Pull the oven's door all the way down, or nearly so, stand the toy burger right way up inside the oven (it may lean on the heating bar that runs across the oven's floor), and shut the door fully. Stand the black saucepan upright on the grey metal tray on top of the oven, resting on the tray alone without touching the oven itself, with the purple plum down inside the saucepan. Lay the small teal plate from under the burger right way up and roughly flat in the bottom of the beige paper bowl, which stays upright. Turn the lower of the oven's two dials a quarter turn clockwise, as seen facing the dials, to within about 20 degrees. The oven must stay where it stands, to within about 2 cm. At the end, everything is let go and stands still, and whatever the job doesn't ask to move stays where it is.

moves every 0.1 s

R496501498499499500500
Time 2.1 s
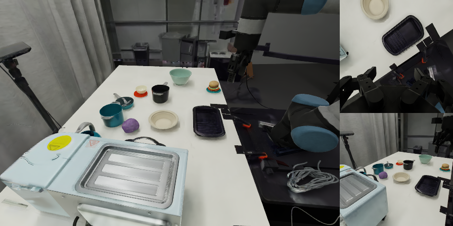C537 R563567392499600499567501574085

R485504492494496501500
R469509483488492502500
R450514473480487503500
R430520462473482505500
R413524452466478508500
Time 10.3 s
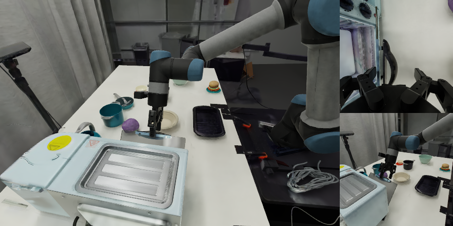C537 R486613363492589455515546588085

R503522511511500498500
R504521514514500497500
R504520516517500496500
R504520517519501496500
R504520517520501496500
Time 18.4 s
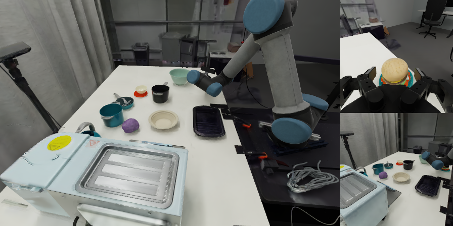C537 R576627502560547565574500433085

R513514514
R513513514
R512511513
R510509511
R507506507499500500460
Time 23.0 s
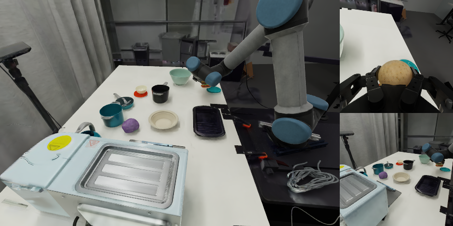C537 R563623503545565561589476461062

R423492451461456492490
R422488442461452492490
R423483434461450493490
R426477426462448495490
R430472420464447496490
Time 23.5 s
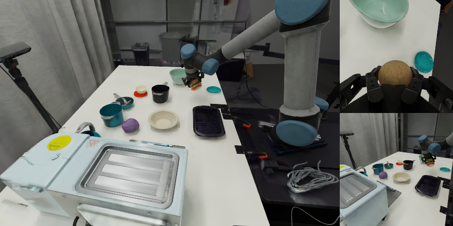C537 R540620487525585547591463518062

R435468416466447498490
R442464413468448500490
R448461413470450501490
R455460415473453502490
R462460420476457503490
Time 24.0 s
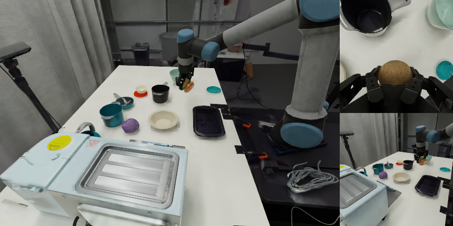C537 R521609459506598521562480576062

R469462427480462504490
R476466436483468504490
R482471448486474504490
R487478462490481503490
R492485476494488502490
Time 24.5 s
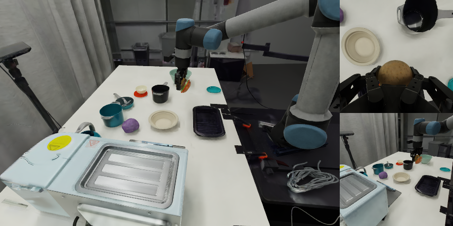C537 R514600441498600504535497594062

R495491487497493502490
R498495494498496501490
R499497497
R499499499
hold
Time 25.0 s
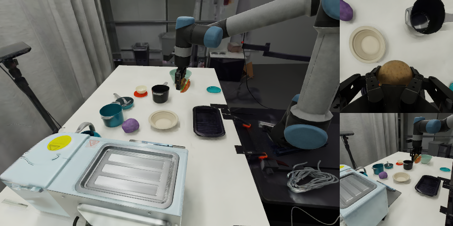C537 R513599438497600502531499595062

hold
hold
R499501499
R496504493498496501490
R491509484496492502490
R485514472492485503490
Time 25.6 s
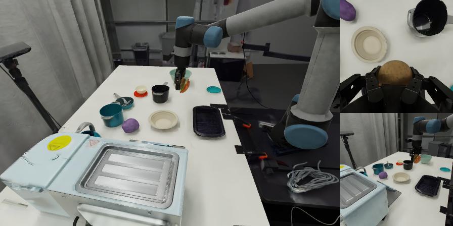C537 R512599437496600500528501596062

R479521459489479505490
R474526447486472507490
R470530435483467509490
R468532424481462512490
R467533415480458514490
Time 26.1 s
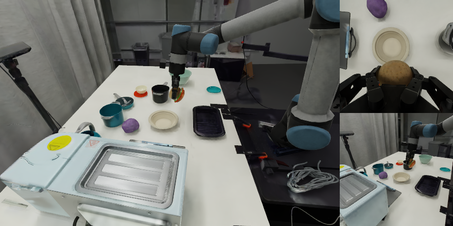C537 R505604424491599486502515599063

R467532407478456517490
R469530402477454520490
R471527398477454523490
R474524396476454526490
R478520395476455528490
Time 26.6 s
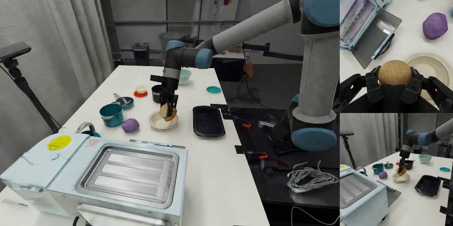C537 R494613392484588455448532579063

R482517397476457530490
R486513400477460531490
R489509405478463531490
R493506412479467531490
R495504419480471530490
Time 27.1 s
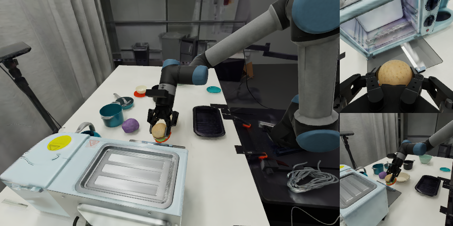C537 R489616363483568429413523543063

R498502428481475528490
R500501438483479525490
R501501448486483522490
R502501459488488517490
R502502470492491512490
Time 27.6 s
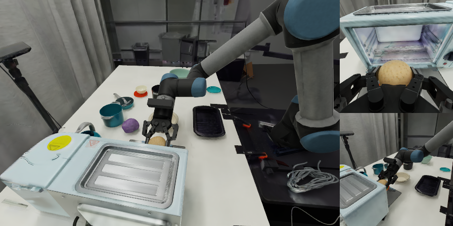C537 R488615347484552416402505521062

R502503481494495508490
R503503488497497504490
R503504493
R503504496
R502504497
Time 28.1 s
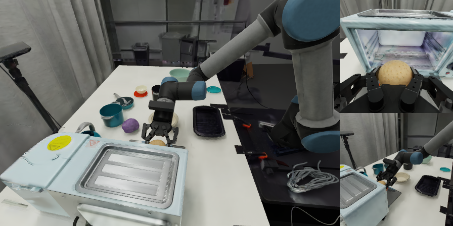C537 R488615342485547413401499517062

R502504498
R502504499
R502503499
R501502500
hold
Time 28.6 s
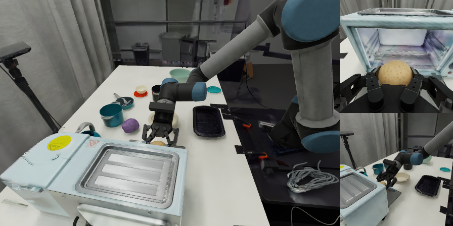C537 R488616342485547413401500517062

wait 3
R499500494
R497501488
R496501483
R496502479
R495501477
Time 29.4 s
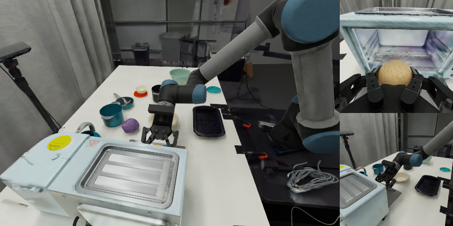C537 R488616338485547413401500517062

R495501476
R495501476
R495501478
R495501478
R495501477
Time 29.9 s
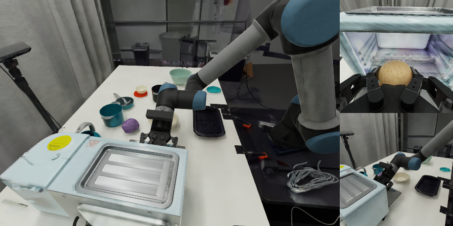C537 R487617331485547413401500517062

R494501477
R494501476
R494501476
R494501475
R494501475
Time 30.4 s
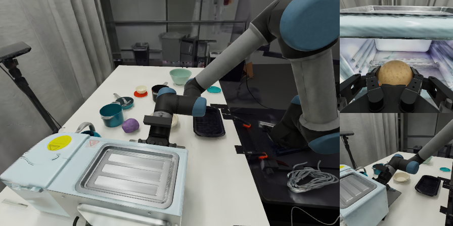C537 R486618324485547413401500517062

R495501477
R495503478
R495504479
R496506483
R497507488
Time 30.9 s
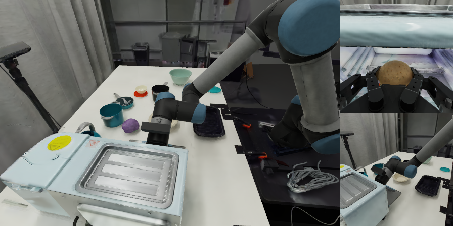C537 R485619318485547413401500517062

R497506492500500500523
R498504496500500500523
R498502498500500500523
R498500499500500500523
R498499499500500501521
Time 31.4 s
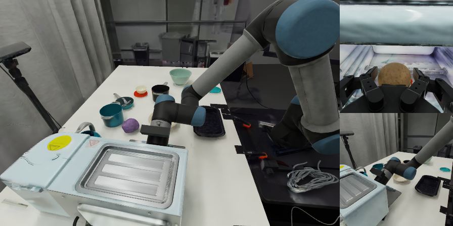C537 R484621316485547413401500517082

R498499500500500501506
hold
hold
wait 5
R502499506
R503499512
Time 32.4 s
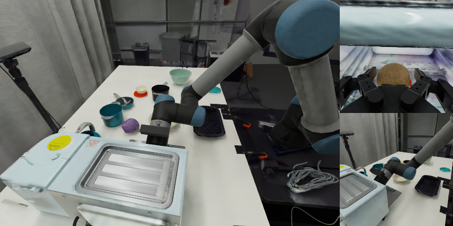C537 R484621317485547413401499517085

R504499517
R504498520
R504498521
R504498520
R504498518
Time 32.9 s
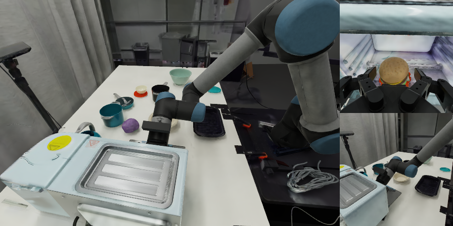C537 R485621322485547413401500517085

R503497516
R503496515
R503495514
R503494513
R503494512
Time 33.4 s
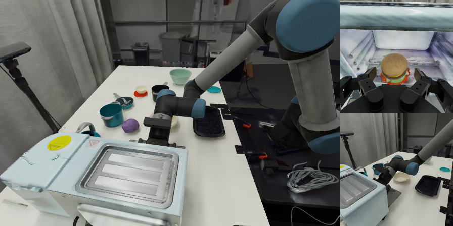C537 R486620326485547413401500517085

R503495511
R502495510
R502496509
R502496508
R502496508
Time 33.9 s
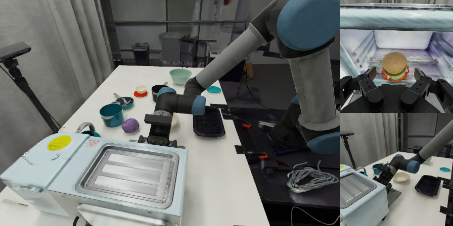C537 R486619328485547413401500517085

R502496507
R502496506
R502497506
R502497506
R502497505
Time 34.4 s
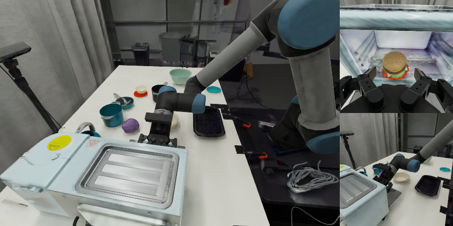C537 R486619330485547413401500517085

R502497505
R502497505
R502497505
R502497505
R501497505
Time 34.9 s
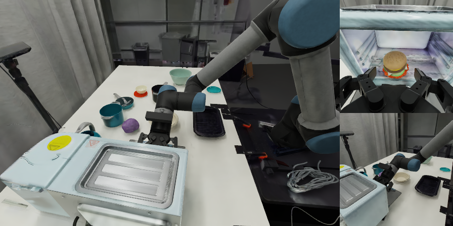C537 R487618331485547413401500517085

R501497506
R501497505
R501497504
R501498503
R501498502
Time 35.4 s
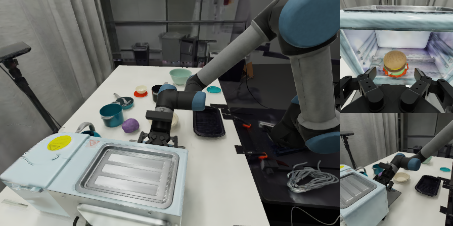C537 R487618332485547413401500517085

R501498502
hold
hold
hold
hold
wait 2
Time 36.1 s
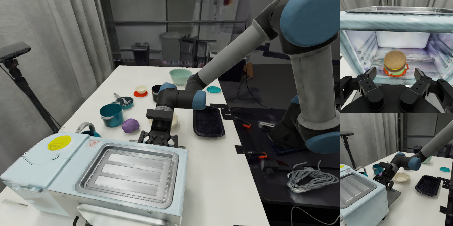C537 R487617333485547413401499517085

R503502504501501499482
R507503509501501499482
R510504514502502499482
R512504517502502499490
R513504519503503499492
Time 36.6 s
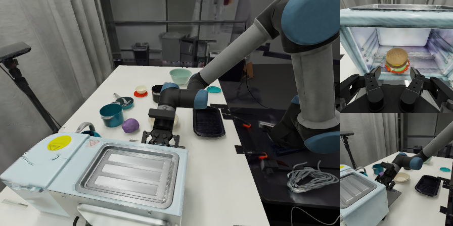C537 R489618335484548414402500518067

R513504520503503499500
R513504520503503499500
R513504520503502500482
R513503520503502500482
R513503520503502500482
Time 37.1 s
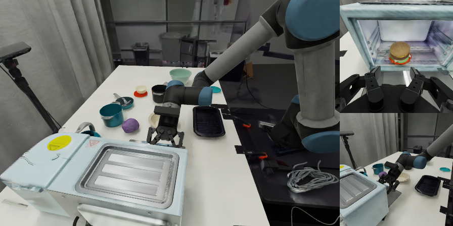C537 R493619341482551416402500521061

R514504520503503499490
R514504520503503499493
R514504520503503499500
R514504520503502499500
R513504520503502500481
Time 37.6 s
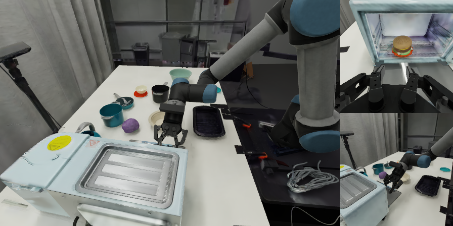C537 R497621347481554418403500523048

R513504520503502500481
R514504520503503500481
R514504520503503499490
R514504521503503499493
R514504521503503499500
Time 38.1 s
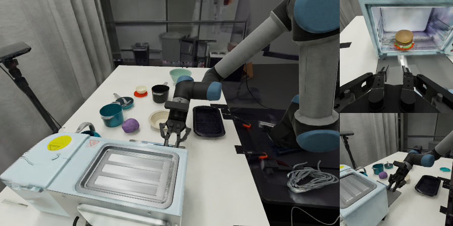C537 R501622353479557420403500526030

R513504520503502499500
R513504520503502499482
R514504520503502499482
R514504520503502499482
R514504520503503499490
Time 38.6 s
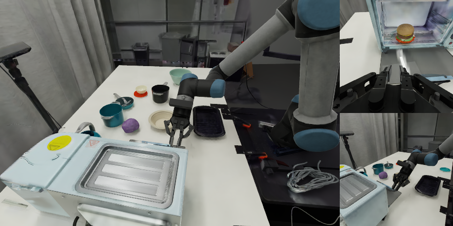C537 R505623360477559423404500528016

R514504520503503500493
R514504520503503500500
R513504520503503500500
R513504520503502499492
R513505520503502499492
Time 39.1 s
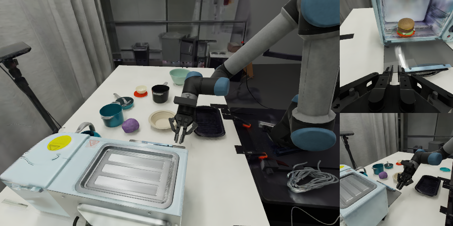C537 R509624365476562425405500531012

R513505520503502499492
R512509517503502499490
R511512515502502500494
R508517510
R505520505
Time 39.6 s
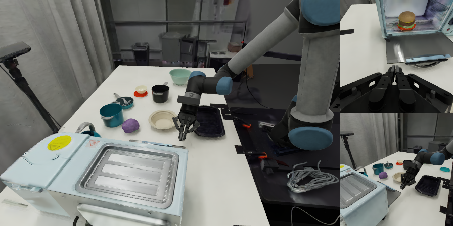C537 R513627370474564427406500533002

R503522501
R501522496
R500522492
R498518487
R497514482
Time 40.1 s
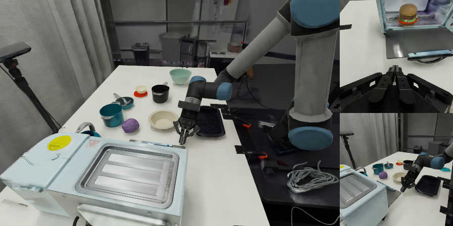C537 R513633369474564428406499533001

R497506480
R497499480
R498491484
R499486489
R499481492
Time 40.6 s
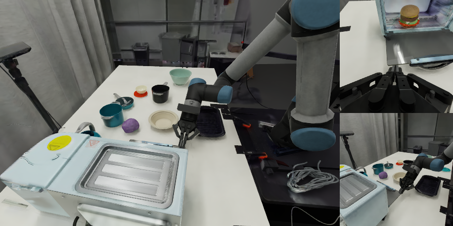C537 R513632365474564428406499533001

R499478495
R499476495
R498475494
R498475493
R498475492
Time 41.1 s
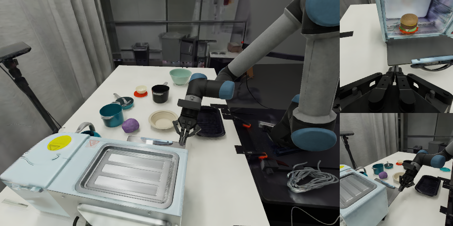C537 R513626363474564428406500533001

R497475492
R497476491
R497476490
R497476488
R497476487
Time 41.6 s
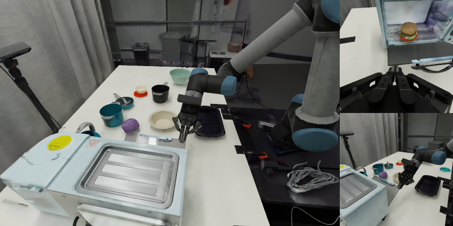C537 R512619361474564428406500533001

R497476487
R496477487
R496478486
R496479485
R496479484
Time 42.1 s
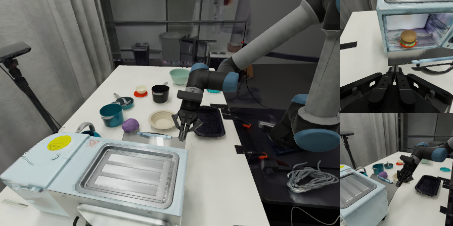C537 R512613357474564428406500533001

R496479483
R496480483
R496481482
R495482481
R495482480
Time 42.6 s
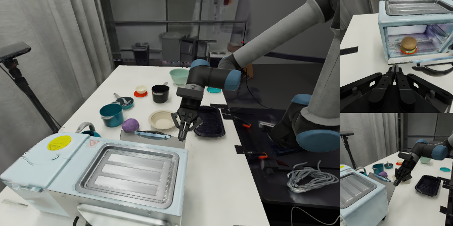C537 R511607352474564428406500533001

R495483479
R495483479
R495485479
R495486478
R495486478
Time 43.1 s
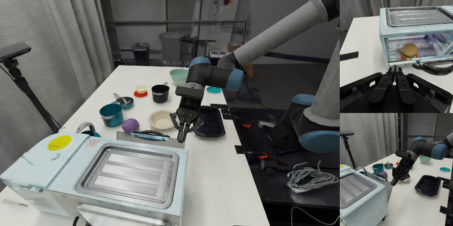C537 R510603346474564428406500533001

R495487477
R496490483
R496491483
R496492484
R496493485
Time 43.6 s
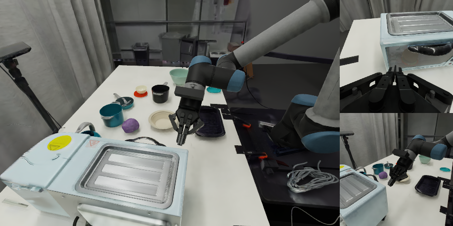C537 R509601341474564428406500533001

R496495492497499501514
R496496499494499502512
R496498504491498502512
R497498508490498503512
R498500509490498503500
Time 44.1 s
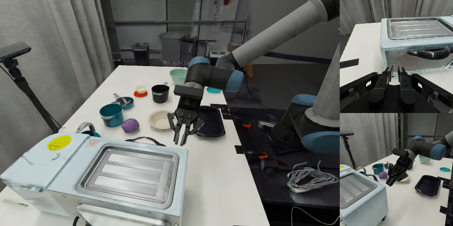C537 R508599341474559424405500532013

R498500508492498502500
R498501508492498502508
R499501507493498502508
R499501507493498502508
R499501507493498502508
